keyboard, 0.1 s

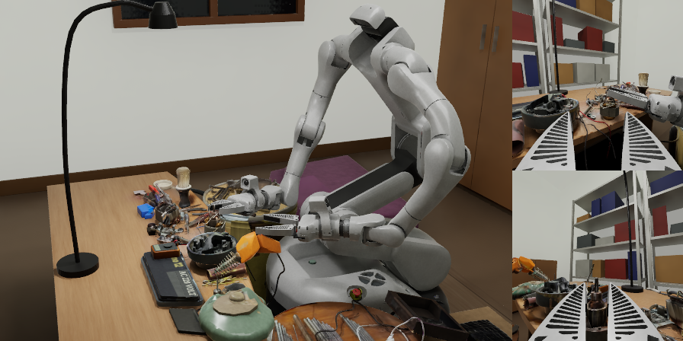R -129 773 1749, -56 -20 -80, -82 0 57, 37. L 24 780 1651, -96 7 26, 26 1 97, 89. Camera 864, 0 34 94, 100 0 0

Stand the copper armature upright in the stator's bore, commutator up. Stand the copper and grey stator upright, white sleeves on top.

R> d8 r3 w10
